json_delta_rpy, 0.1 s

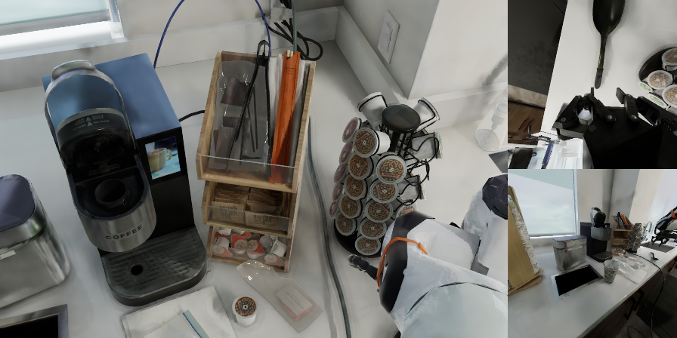R 485 -521 128, 16 -31 -94, 90 44 1, 57. Camera 157 -2 940, 62 -19 -76, -29 -96 1

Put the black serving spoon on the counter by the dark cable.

{"arm": {"position": {"x": -0.2, "y": 0.3, "z": 0.0}, "rotation": {"roll": 0.1, "pitch": 0.1, "yaw": 0.0}}}
